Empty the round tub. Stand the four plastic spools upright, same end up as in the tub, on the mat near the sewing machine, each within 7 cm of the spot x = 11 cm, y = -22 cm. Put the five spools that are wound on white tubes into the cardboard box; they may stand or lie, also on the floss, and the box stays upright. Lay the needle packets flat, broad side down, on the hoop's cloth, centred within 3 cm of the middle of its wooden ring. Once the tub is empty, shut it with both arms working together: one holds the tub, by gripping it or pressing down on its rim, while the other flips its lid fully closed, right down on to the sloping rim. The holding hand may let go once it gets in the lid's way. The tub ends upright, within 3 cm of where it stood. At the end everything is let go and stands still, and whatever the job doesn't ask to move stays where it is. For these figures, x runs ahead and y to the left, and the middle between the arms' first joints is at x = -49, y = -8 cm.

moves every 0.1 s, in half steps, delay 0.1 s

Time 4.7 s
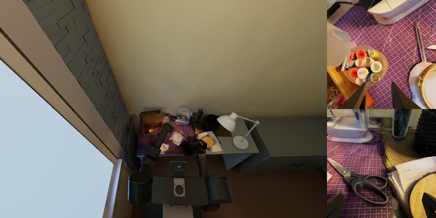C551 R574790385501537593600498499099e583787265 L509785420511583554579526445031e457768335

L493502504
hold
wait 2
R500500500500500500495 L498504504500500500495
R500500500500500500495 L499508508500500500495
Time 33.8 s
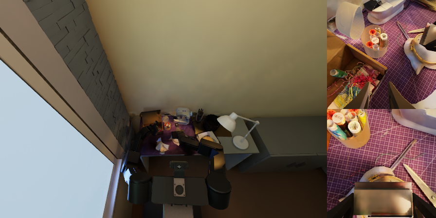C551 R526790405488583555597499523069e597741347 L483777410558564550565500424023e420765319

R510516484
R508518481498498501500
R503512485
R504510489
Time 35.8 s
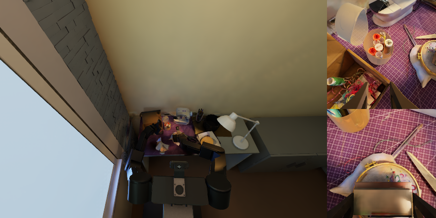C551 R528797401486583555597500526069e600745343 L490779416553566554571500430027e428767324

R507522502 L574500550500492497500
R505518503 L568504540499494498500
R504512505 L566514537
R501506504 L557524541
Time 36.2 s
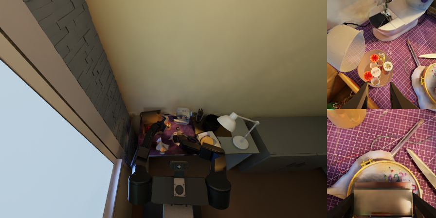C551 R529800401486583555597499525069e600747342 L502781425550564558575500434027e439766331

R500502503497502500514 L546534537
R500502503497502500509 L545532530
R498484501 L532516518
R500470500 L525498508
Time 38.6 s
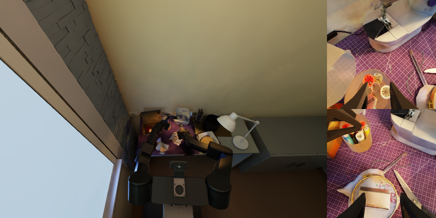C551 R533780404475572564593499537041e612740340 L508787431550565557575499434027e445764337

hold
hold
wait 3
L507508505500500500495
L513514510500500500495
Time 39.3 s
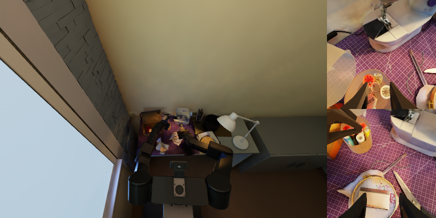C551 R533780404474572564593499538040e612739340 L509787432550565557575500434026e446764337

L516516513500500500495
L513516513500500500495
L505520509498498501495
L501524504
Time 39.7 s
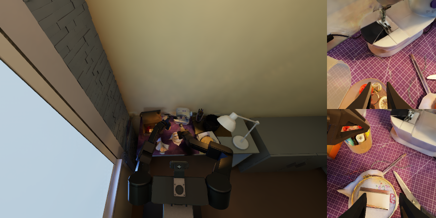C551 R533780404474572564593499538040e612739340 L511790434550564558575500434017e448763339

L501520502
L501514502
L498508501
L499508498
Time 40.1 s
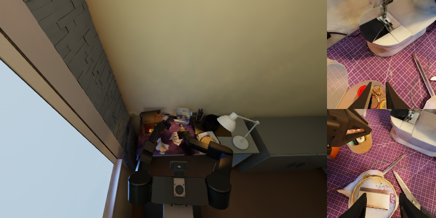C551 R533780404474572564593499538040e612739340 L512792435550564558576500434017e449762340

L499508498498500501495
L497508497498500501495
L496508498500500500495
L497508497499500498495
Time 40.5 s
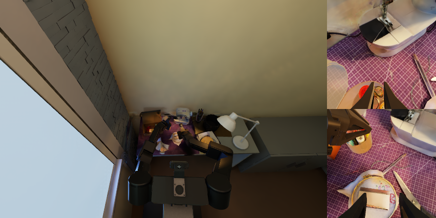C551 R533780404474572564593499538040e612739340 L512792435550564558576500434011e449762340

L496508498497500500495
L496504498498500501495
L496506498498500501495
L496504498499500498495
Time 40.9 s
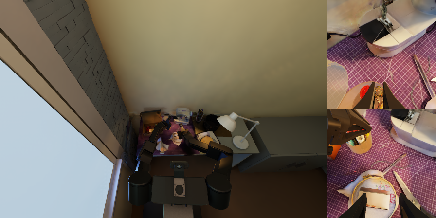C551 R533780404474572564593499538040e612739340 L512792435550564558575500434010e449762340

L494496499500500500508
L491490502
L490484503
L491480502
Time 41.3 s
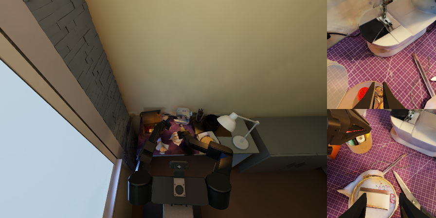C551 R533780404474572564593499538040e612739340 L512792435550565557575500434010e449762340

L491476502
L494478502
L495480504
L495482504
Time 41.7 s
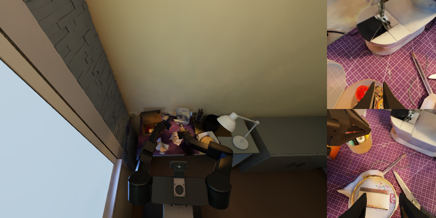C551 R533780404474572564593499538040e612739340 L512792434550566556575500434010e449762340

L495482504
L495484504
L493490504
L493494504
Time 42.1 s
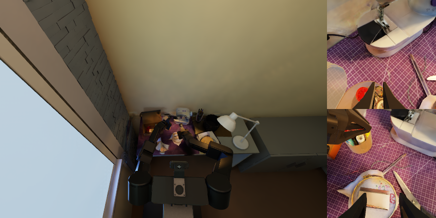C551 R533780404474572564593499538040e612739340 L513790434551565557575500434010e449762340

L491498502
L494498502
L496498501
hold
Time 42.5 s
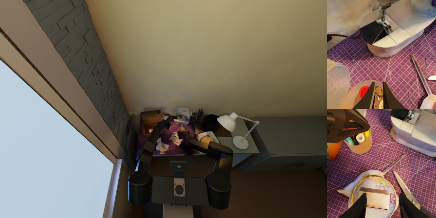C551 R533780404474572564593499538040e612739340 L512790434550565557575500434010e448762340

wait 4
L500482500
L498464501
R492500506501496502495 L501450504
R483500514505492503495 L502444506
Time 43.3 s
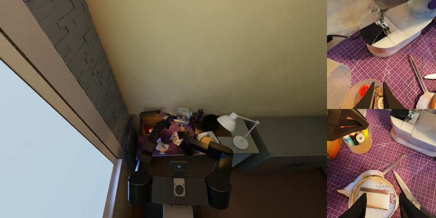C551 R533780404473572564592500539039e612739340 L512787434551566556575499434010e448762340

R475498526511488507500 L504438507
R468500537513484510500 L504438507
R466504541513484510500 L482442497
R459506541513482510500 L459446487
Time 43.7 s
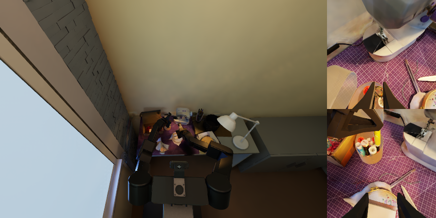C551 R528778408462564567587500550036e612739340 L512778434551566556575499433010e447761341

R455504537510482510500 L432468486503496500500
R462502536509486508500 L424490489
R471498537511488507500 L433512485
R470502532509490508500 L431520489
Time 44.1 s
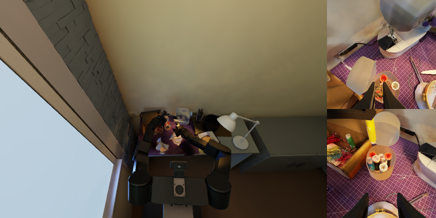C551 R520778414448555565579500562036e609740342 L499769433550564558576500435010e439760339

R468504531509490508500 L429512498498496501500
R466504528508488506500 L425508507
R468508531507490505500 L429512504
R471512531505494503500 L431516504
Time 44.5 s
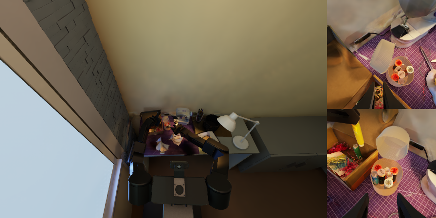C551 R514778419438546563571500570036e605740344 L484769432550563559576501435010e430759335

R473518524504496502500 L435518506
R480512514e475512505 L460514504
R480520514 L473512504497496500500
R474522516 L481510502
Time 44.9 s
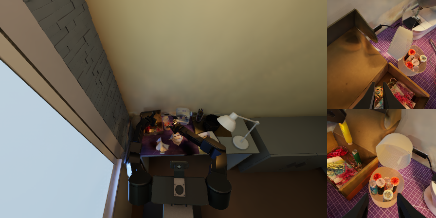C551 R512780423436544563570499571036e601740346 L475771433549564559577501436010e425757334

R471526516 L476510502
R475522510 L474510503
R482522507 L486508501
R485520507 L496508501
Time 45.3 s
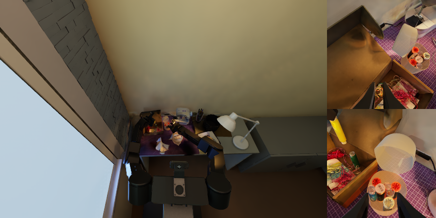C551 R509782426436544563570500571036e597741348 L472771433549564559577501436010e424757333

R481520505 L500508500
R478520505 L498508501
R478522502 L498508501
R482518500 L498508501
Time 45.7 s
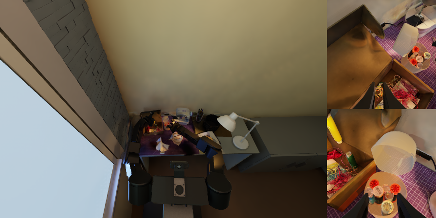C551 R508784428436543564571500571036e594741348 L472771433549564559577501436010e423757333

R486516496 L500506500
R485512494
R485510494
R485510494
R484510493
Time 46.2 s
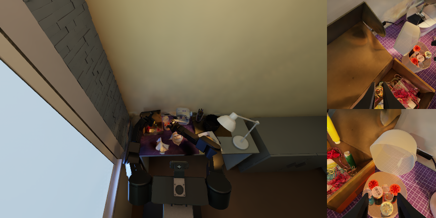C551 R507785428437544564571500570036e593741349 L471772433548565559577500436010e423757333

R488508494
R495504497
hold
hold
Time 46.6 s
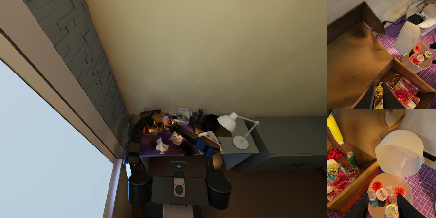C551 R506785428436544563570500571036e591742349 L471772433548565559577500436010e423757333

hold
R494508505500498500495 L503518500
R486516509500498500495 L506534501
R485520513499502498495 L504560499
R485516510500500500495 L505576493
R491510508500500500495 L504576486494500502500
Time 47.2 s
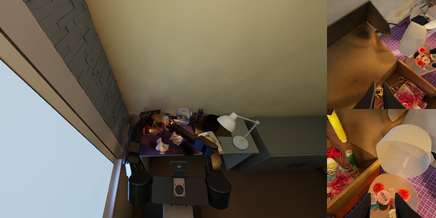C551 R502789429435544562569500572027e588742350 L470778435548562562578501437010e423757333

R499516506 L507564489494500502500
R499514506 L511550494
R497512503 L513536494
R496508501 L516532492
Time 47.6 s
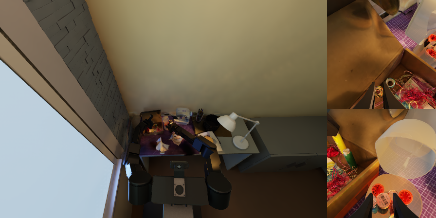C551 R502791430436544563570500571025e586742350 L469786434547564561579501438010e423758331

R498510501 L519532492
R498510501 L519528492
R500510500 L518522490
R502508499499500498495 L516514492497504500514
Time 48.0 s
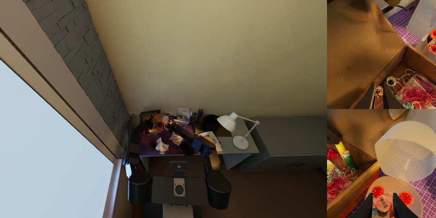C551 R502791431436543563570500571025e585742351 L469788435547564561579501438010e424759332

R502508499499500498495 L516512492498504501512
R503508500499500498495 L516512495498502501507
R503508500499500498495 L516508495
R504508499499500498495 L512504496
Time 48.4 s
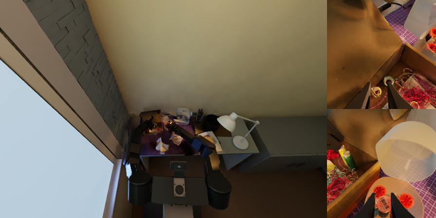C551 R502791431435543563570500572018e585742351 L471790434548564560578501437021e424759332

R503508497499500498495
R502506496499500498495
R502506496499500498495
R502506496499500498495
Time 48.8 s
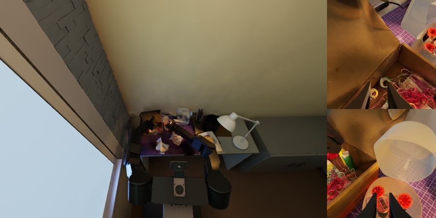C551 R502791431436543563570499572015e585742351 L471790434548564560578501437021e425759331

R504490499499500498508 L495486497
R510472502 L492470494
R507472502 L495472497
R508476504 L493478504
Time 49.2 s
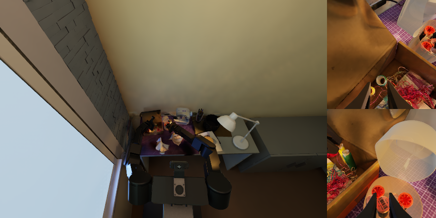C551 R502790430436546562570499572015e585742351 L473788432548565558577501436021e425760331

R508484504 L490488503
R508484504 L488490502
R505484503 L490490503
R505484503 L490490503
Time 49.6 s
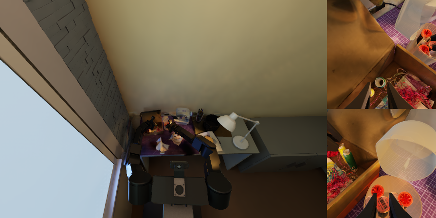C551 R502790430436546562570499572015e585742351 L473788432548565558577501436021e425760331

R505486503 L494494502
R504488505 L496494501
R501490504 L496496501
R501492504 L496498501
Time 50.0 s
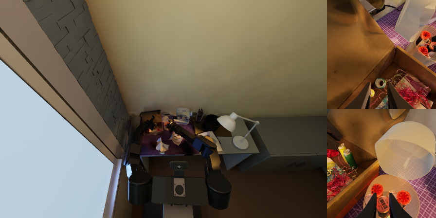C551 R503790430436545562569499572015e586742351 L473787432549565559577500436021e425760331

R500494503 L496500501
L496500501
L496500501
L496500501
L496500501
L496500501
L496500501
hold
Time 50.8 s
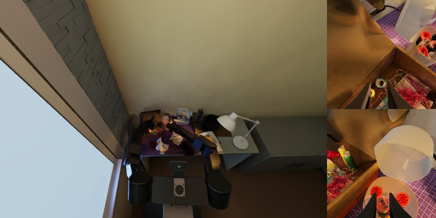C551 R503789431436545562570499572015e586741351 L472787432549565559577500436021e425760331

hold
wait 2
R500480500 L492476491
R500462500 L484452480
R498444501 L479446481
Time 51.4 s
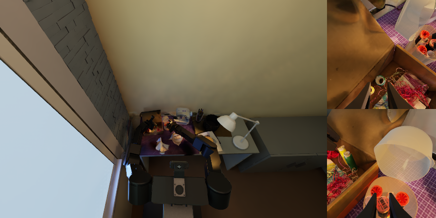C551 R503787430436546562570500572015e587741351 L471785431548566558577499436021e424759330

R496442501 L486460483
R495442497 L500486487
R495442497 L506498492
R526456497 L503504495
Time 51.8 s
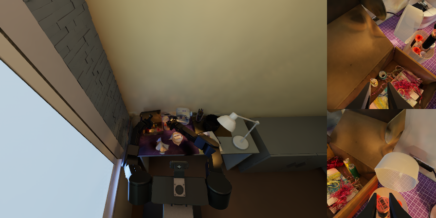C551 R503777431437545563570499571015e591738351 L468778429548564559577501437021e421759328

R554472497501502502500 L503504495
R572494500500506500500e554508474 L503504495
R571502499500506500500e550512472 L503504495
R562508493 L503504497
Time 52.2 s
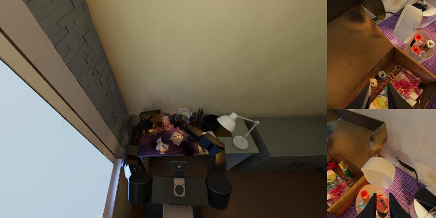C551 R514769432438543565572499569015e600735349 L468778429548565559577501436021e421759328

R565518488497502500500
R552514497499506498500
R549512496499504498500
R549512491498502501500
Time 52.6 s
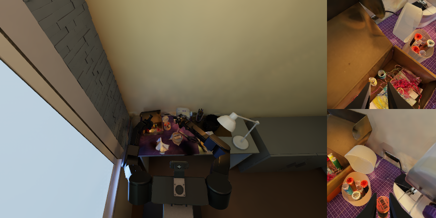C551 R527770432440544566573498568015e610735344 L468778429548565559577501436021e421760328

R572512493498506501500
R559516496497506500500
R552516497e525510477
R550512495498502501500e525510474
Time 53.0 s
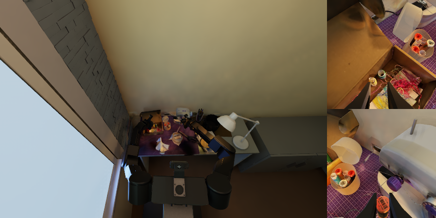C551 R538769431440543567575499567015e616734340 L468778429548565559577501436021e421760328

R571516499497508500500
R563518498497506497500
R554516500
R542516497497502500500
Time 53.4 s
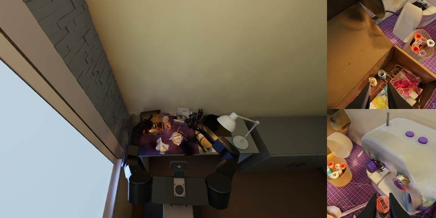C551 R549770431442544569576498564015e621733336 L468778429548565559577500436021e421760328

R546516499497506500500
R554516500499508498500
R543520499496506498500
R522520498
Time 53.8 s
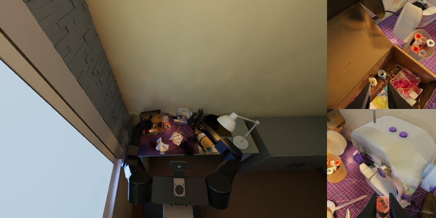C551 R557769431444543571578498563015e624732334 L468778429548565559577500436021e421760328

R517518499
R519516498
R526516500
R527516498
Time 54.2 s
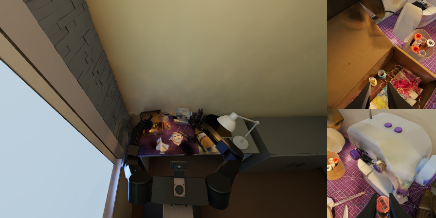C551 R559770431444544570578499563015e625732333 L468778429548565559577500436021e421760328

R526516500e504512489
R524516501497504500500e504512489
R518520500
R507520496
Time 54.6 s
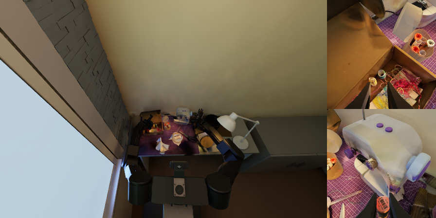C551 R562769431444543571578499563015e626732332 L468778429548565559577500436021e421760328

R507520496
R506520495
R507520496
R507518496
R506514498
R502508499
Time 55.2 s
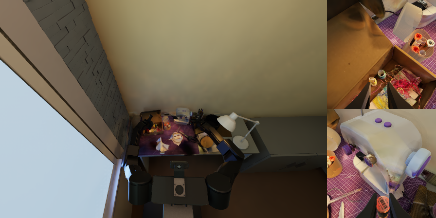C551 R562771431444543571578500562015e626733331 L468778429548565559577500436021e421760328

R502506499
hold
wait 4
R497518500
R497536500
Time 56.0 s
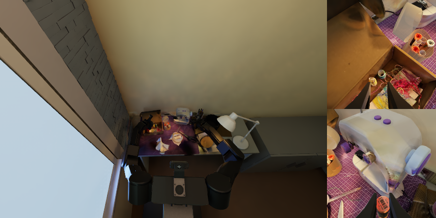C551 R563772431445544571579500562015e626733331 L468778429548565559577500436021e421760328

R493562501
R486576499
R473566496
R473554496
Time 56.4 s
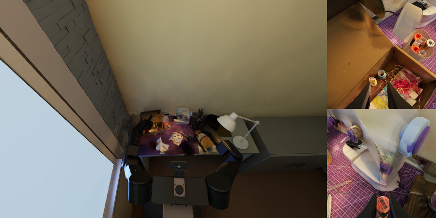C551 R565784431447545572580499560015e624736331 L468778429548565559577500436021e421760328

R477544501
R482540500
R477534498
R479516499
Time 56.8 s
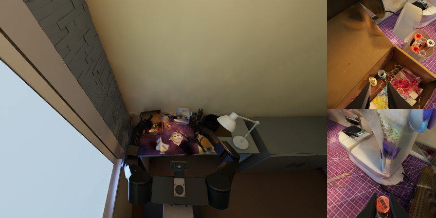C551 R565790431447545572580499560015e622739332 L468778429548565559577500436021e421760328

R479504499
R479502499501498502514
R479502499501496502512
R476502496500496503507
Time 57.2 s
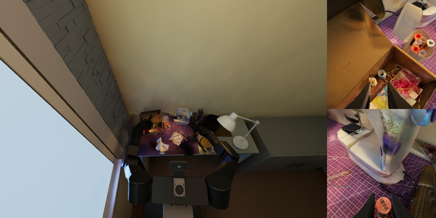C551 R566791431447544572580499560023e621739333 L468778429548565559577500436021e421760328

R477502498
R479500499
R486500499
R499478496
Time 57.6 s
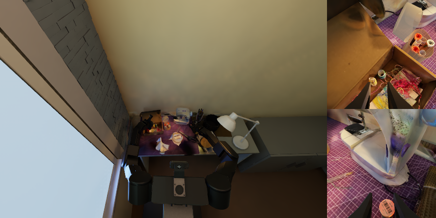C551 R563792431445544571579499561026e621740333 L468778429548565559577500436021e421760328

R507458489
R500430474500500500508
R504416463500504497508e548490458
R470432470502502499500e521506472
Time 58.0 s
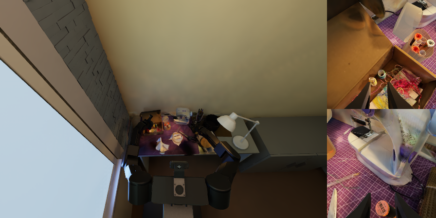C551 R563784427448548571580499559033e623739331 L468778429548565559577500436021e421760328

R433462478497500500500
R414482483494500499500
R425484487498498501500
R430486487497498500500
